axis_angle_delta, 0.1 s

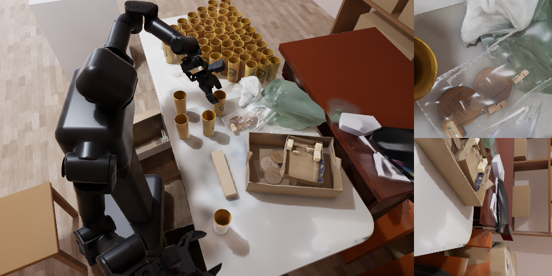R 371 -429 239, 88 39 -26, 40 -91 0, 94. L 447 309 122, 56 -11 -82, -18 -98 1, 94. Camera 322 -656 1154, 4 57 -82, 100 -5 1

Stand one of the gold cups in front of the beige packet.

left position: 0.6 0.3 -0.3; rotation: 0.05 -0.80 0.60 0.8
